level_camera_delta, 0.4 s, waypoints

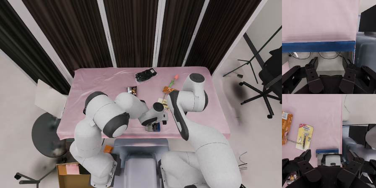R 260 853 404, 0 100 0, -5 0 -100, 85. L 106 1136 389, -1 100 -1, -1 -1 -100, 58. Camera 1162, 0 86 52, 100 0 0

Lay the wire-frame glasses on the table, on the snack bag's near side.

R500500500 L515503502501500499501
